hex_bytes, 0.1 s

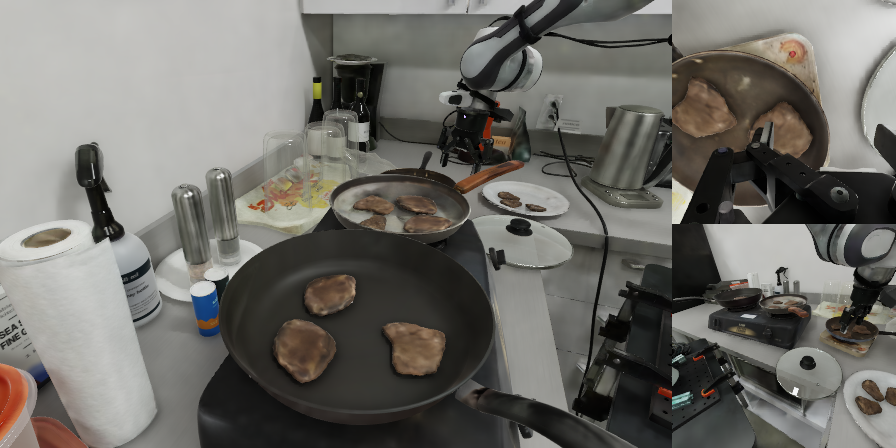R 325 362 962, -10 99 -5, 66 3 -75, 87. Camera 481, 0 48 88, 100 -1 0

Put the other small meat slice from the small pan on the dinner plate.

70A7377D87E083870C000
